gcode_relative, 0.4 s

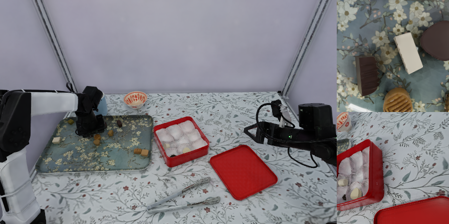R 315 -259 160, 67 53 -52, 29 -83 -48, 92. L 413 360 45, 30 14 -94, 41 -91 0, 40. Camera -160 14 667, 75 4 -66, 3 -100 -3

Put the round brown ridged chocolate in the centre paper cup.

T2 G91 G1 X-0.6 Y0.3 Z-0.4 A0.0 B0.0 C0.0 S40.8
